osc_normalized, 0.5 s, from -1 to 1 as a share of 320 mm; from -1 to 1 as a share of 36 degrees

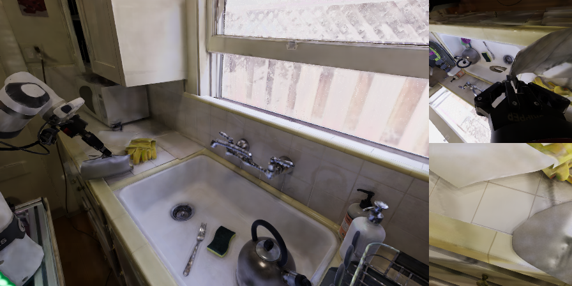R 229 -302 157, -41 -50 -77, 89 -4 -45, 9. Camera -533 -173 559, 67 -58 -47, -64 -76 2

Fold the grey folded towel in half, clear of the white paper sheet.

[0.001, 0.001, 0.000, -0.002, -0.001, -0.003, 0.99]
